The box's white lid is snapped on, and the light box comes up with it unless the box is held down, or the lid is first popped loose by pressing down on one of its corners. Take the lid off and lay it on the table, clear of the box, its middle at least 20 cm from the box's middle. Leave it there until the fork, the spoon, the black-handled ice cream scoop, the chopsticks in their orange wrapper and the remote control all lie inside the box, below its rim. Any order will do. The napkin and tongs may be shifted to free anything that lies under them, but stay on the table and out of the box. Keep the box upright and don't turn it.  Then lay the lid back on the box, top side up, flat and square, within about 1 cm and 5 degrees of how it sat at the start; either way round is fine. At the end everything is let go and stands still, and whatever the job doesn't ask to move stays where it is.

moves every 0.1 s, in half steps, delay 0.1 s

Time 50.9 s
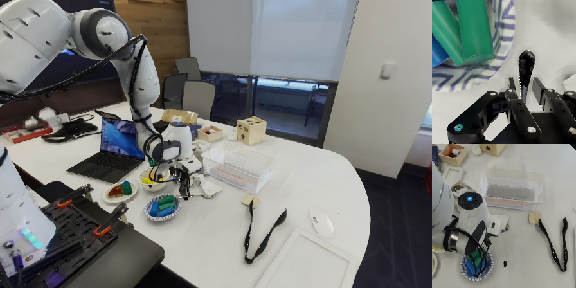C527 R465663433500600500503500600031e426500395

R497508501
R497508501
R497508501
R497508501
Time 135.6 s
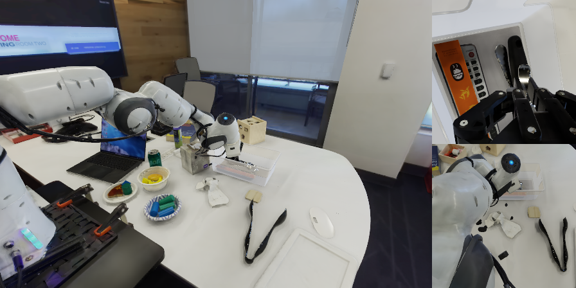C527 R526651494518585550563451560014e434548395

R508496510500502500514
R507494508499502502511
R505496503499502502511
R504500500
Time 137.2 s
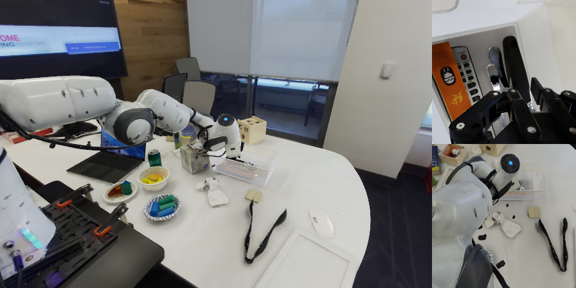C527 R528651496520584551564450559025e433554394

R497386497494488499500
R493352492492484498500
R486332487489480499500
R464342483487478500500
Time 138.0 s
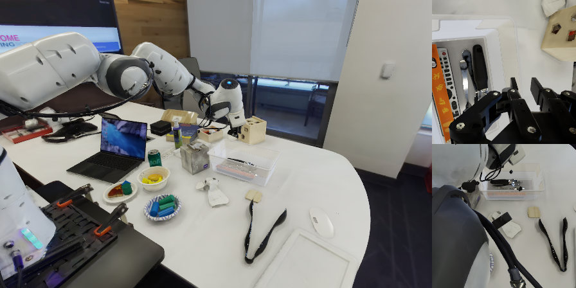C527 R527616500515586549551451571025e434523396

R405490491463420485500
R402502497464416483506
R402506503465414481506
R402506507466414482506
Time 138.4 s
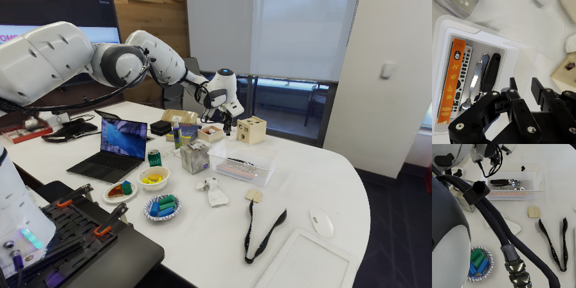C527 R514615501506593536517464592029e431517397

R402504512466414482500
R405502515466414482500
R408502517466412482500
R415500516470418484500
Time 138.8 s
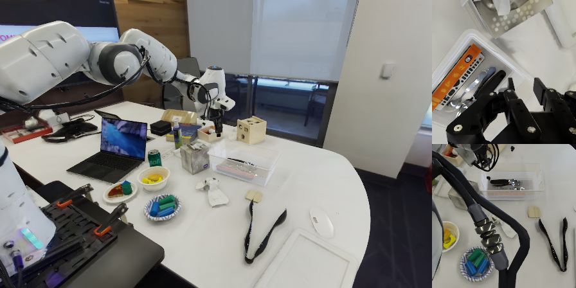C527 R500617503503598520476481595033e426516401

R424502518471422487500
R443504513478438490505
R460504510484452492505
R481504509493468497500
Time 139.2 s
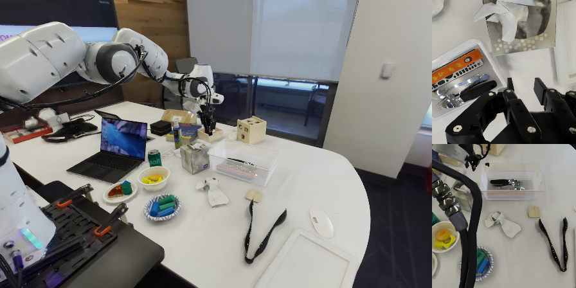C527 R489618505505600506446497584037e421517405

R491504505496478498500
R498504504500484500500
R498502504500486500500
R496502505500488500500
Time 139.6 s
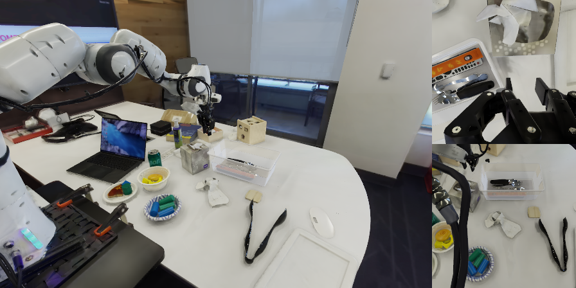C527 R488618505506600504440500580038e420517406

R495502506500488500500
R495502506502492501500
R494502504
R494500504
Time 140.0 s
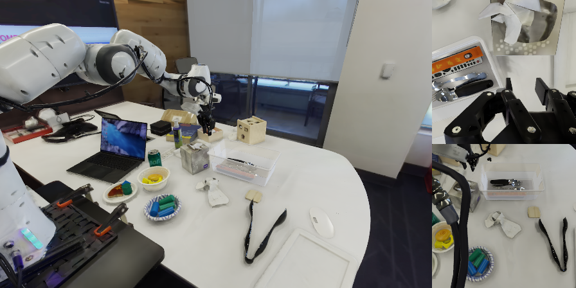C527 R488618505506600504437501577038e420518406

R496500505
R497500503
R497500503
hold
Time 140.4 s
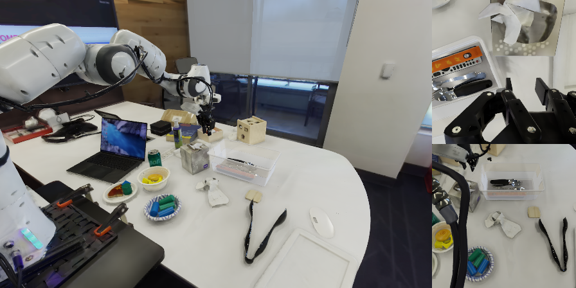C527 R487618505506600504436501577038e420518406

hold
hold
hold
hold
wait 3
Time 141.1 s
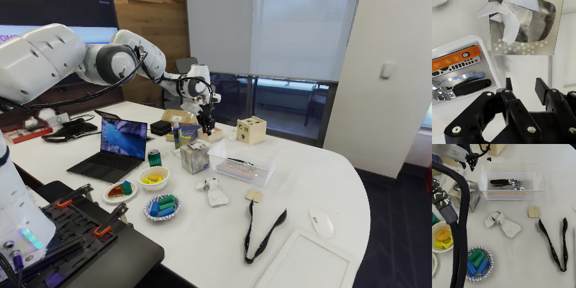C527 R487618506506600505436500577038e420518406

hold
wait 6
R500512500
R500526500
R499546502
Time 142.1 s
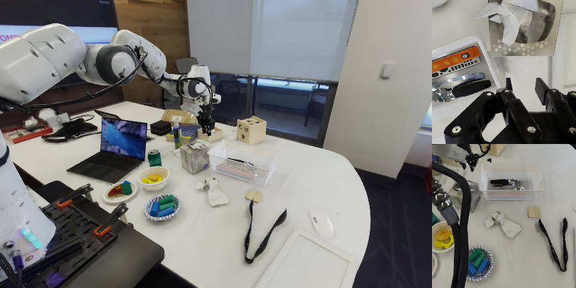C527 R487619505506600505436500577038e420518406

R500566504
R503580508
R506586511
R507582514
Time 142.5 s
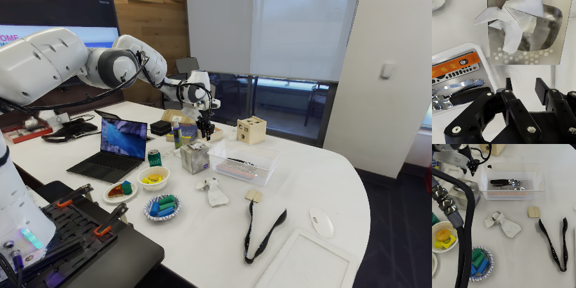C527 R486626504505600504436500577038e421521406

R506574516
R500552509
R494532504
R491516496501508498500
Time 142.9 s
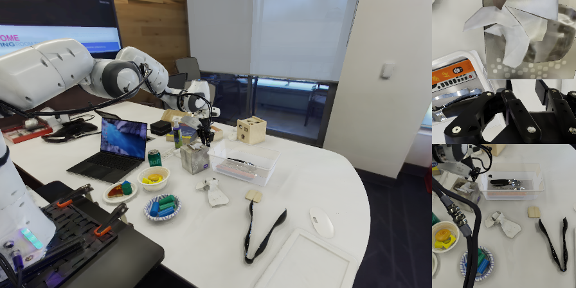C527 R485636504505600504436500577038e421527407

R489506486501516498500
R489500475498526499500
R489496466498534499500
R488492459496538498500
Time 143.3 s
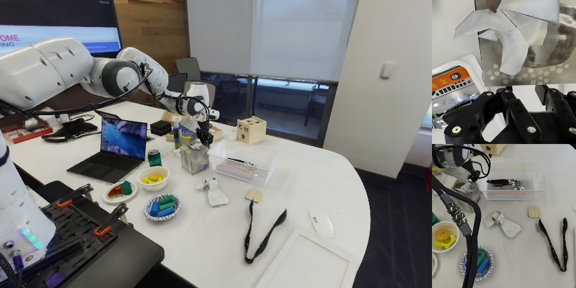C527 R484638503505600506441498581038e421526407

R487492457495540497500
R486492454495542497500
R485492456495542497500
R489490462496538498500
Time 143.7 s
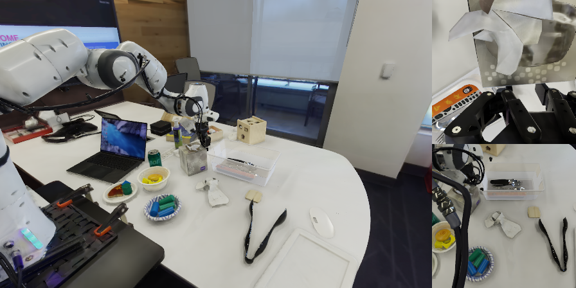C527 R483638499505600505457498590038e420520407

R492490465496534498500
R498486479496524498500
R502482492495514497500
R503454499497508497500
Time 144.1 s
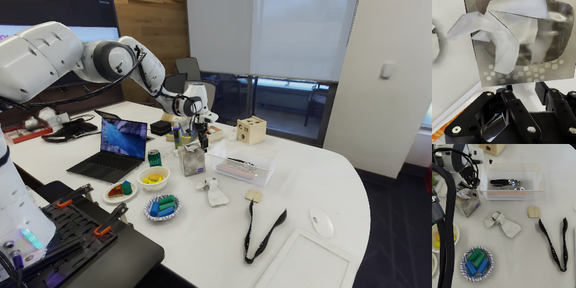C527 R483637495505600504471498596038e419516407

R502430501495506496500
R499406497495504497500
R497394492494504499500
R492408488494504499500
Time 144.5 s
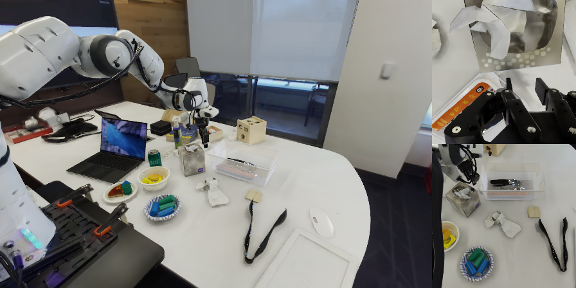C527 R484629497507600505472497596038e418512406

R492430483493504501500
R491462482491504500500
R492484483491504500500
R493498486492502498500
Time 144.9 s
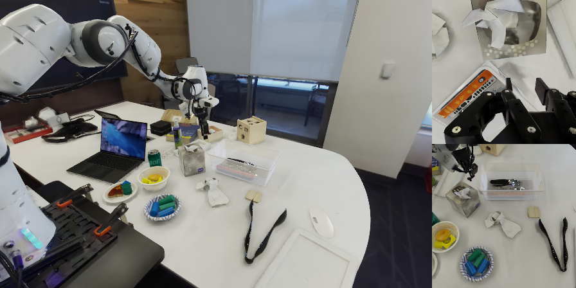C527 R484618497506600505472497596038e417505404

R494500489492502498500
R496500489495502497500
R497496492495502497500
R497496492495502497500
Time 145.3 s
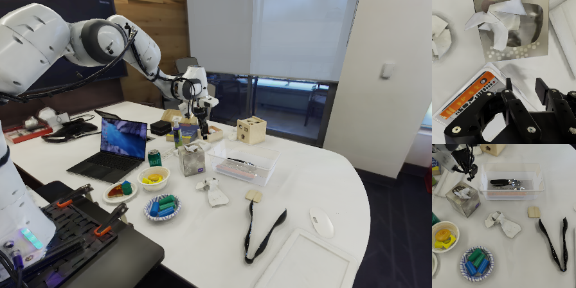C527 R484619496506600504472498596038e417505404

R498496495
R499496497
hold
hold
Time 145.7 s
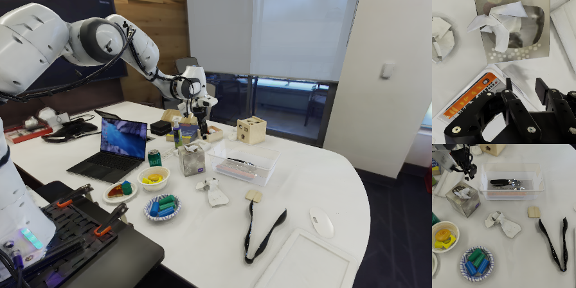C527 R483618495507600502473500596038e416504405

hold
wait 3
R509502486500506500500
R516502474500514500500
R536506437502530501500
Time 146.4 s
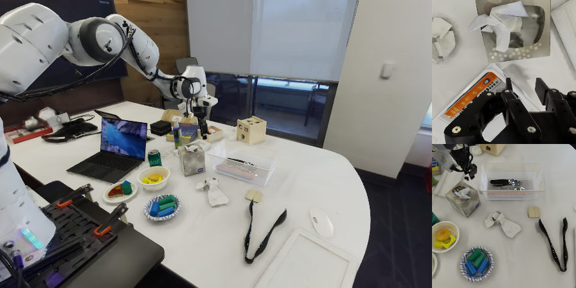C527 R484618495507600501475500597038e416504404

R553506405504546502500
R570506372505562503500
R579506354508572502500
R579506343510578502500
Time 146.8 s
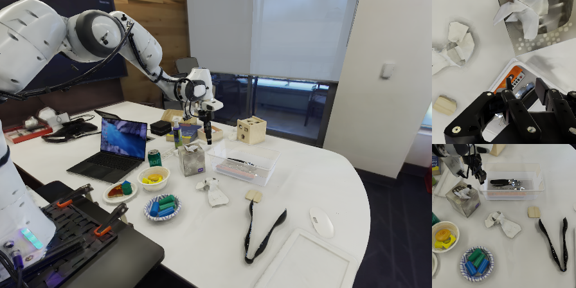C527 R493620481508600498497502600038e418500402

R576506341510582502500
R573506342510582502500
R573506347511582501500
R574506349511582501505
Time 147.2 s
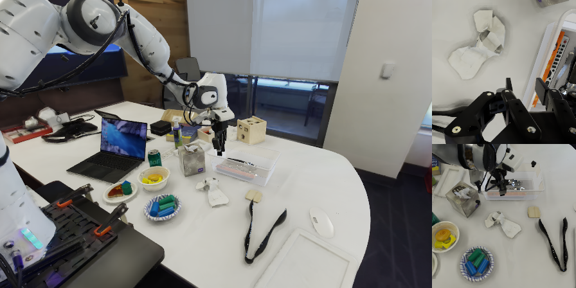C527 R507622455506600496537501593038e422495396

R577506353511582501505
R579508354511584501505
R582508355510584498500
R584510356510582498500
